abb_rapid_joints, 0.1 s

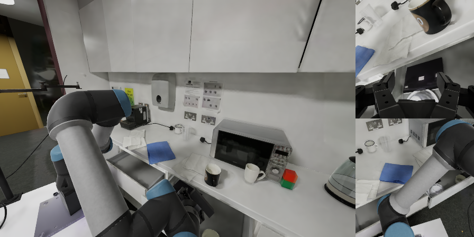R joints -277 -46 83 -86 -39 -100, 615 255 62, -32 82 -47, 84 1 -55, 62. Camera 774 -135 585, -51 80 -31, 84 55 3
MoveAbsJ [-276.8,-46.2,83.1,-85.8,-39.1,-100.0], vmax, fine, tool0;
g_MoveTo 62.1;

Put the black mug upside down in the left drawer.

MoveAbsJ [-275.0,-37.2,66.0,-71.1,-34.7,-119.6], vmax, fine, tool0;
g_MoveTo 57.3;
